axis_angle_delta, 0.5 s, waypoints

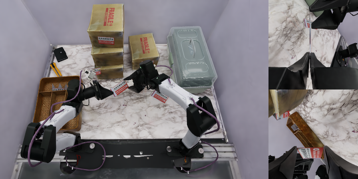R 334 25 157, 41 58 -71, -53 -48 -70, 52. L 271 124 159, 50 -85 -16, -54 -45 71, 0. Camera -133 -19 982, 46 1 -89, 4 -100 1

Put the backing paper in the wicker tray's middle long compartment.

right position: 0.3 0.3 0.8; rotation: 0.31 -0.70 -0.64 3.4; gripper: 4.6
left position: -3.0 6.2 -1.2; rotation: 0.65 0.36 0.67 2.8; gripper: 0.0
